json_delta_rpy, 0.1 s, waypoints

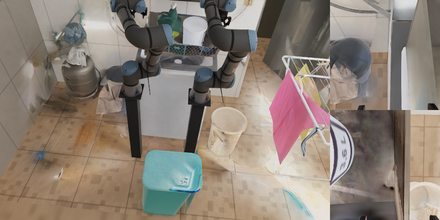R 386 -342 1180, 14 1 -99, 3 -100 0, 65. L 429 258 1197, 45 1 -89, 2 -100 0, 65. Camera -1357 -90 2103, 69 4 -73, 10 -99 4

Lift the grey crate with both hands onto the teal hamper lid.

{"right": {"position": {"x": 3.9, "y": -8.5, "z": -13.9}, "rotation": {"roll": 0.0, "pitch": 4.6, "yaw": 0.4}, "grip": 0.66}, "left": {"position": {"x": 14.5, "y": -12.5, "z": -12.9}, "rotation": {"roll": 0.6, "pitch": 0.9, "yaw": 0.0}, "grip": 0.66}}
